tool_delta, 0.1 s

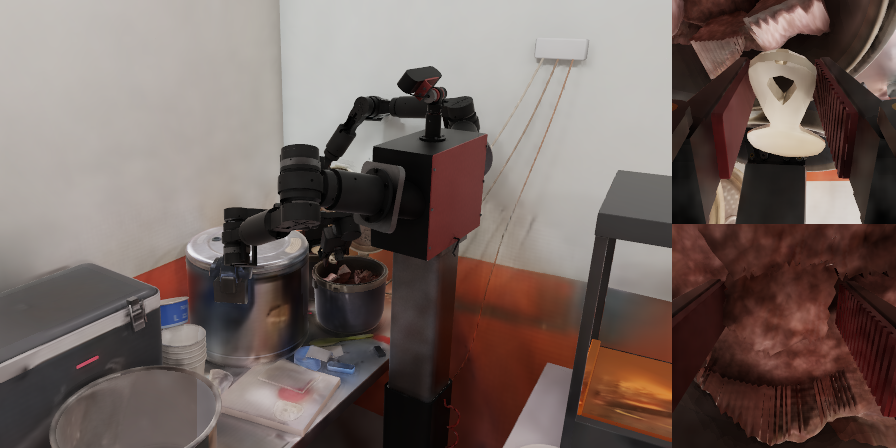R -77 949 2118, 1 100 0, 91 -1 42, 56. L -16 810 1855, -12 75 65, -96 9 -28, 32. Camera 1045, 0 34 94, 100 0 0

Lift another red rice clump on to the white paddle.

R500500501501500500501 L499500502500499498468
